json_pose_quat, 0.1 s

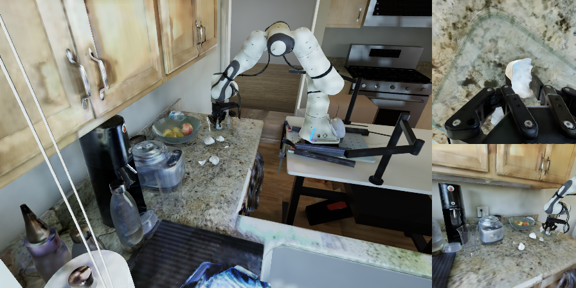R 578 -64 27, 0 0 -100, 64 76 0, 35. Camera 275 1339 751, 19 -84 -52, -98 -22 0
{"arm": {"position": [0.578, -0.064, 0.027], "rotation": [0.003, -0.343, -0.939, -0.001], "gripper": 0.035}}

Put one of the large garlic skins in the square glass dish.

{"arm": {"position": [0.581, -0.065, 0.029], "rotation": [0.001, -0.344, -0.939, -0.003], "gripper": 0.000}}
